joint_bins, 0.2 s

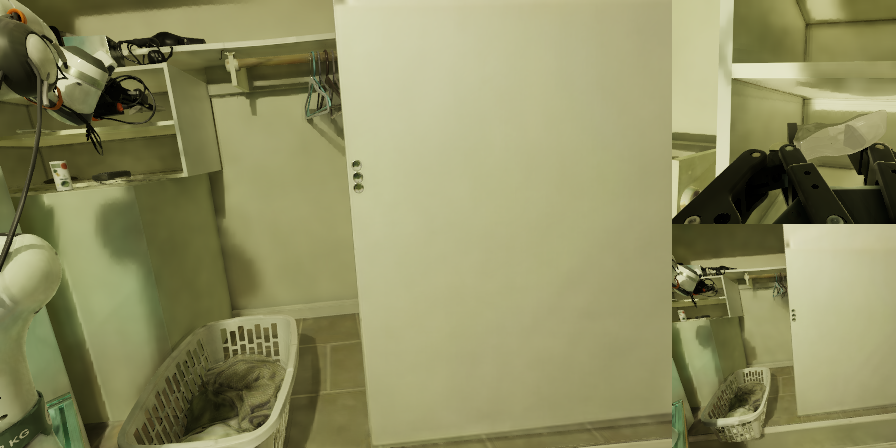R joints 57 13 3 -79 -60 148 62, 675 -459 1053, 51 -80 -31, 83 55 -3, 38. Camera -608 -104 859, 72 -66 -22, -69 -72 -9

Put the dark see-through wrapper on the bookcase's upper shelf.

127 134 128 132 127 129 129 1
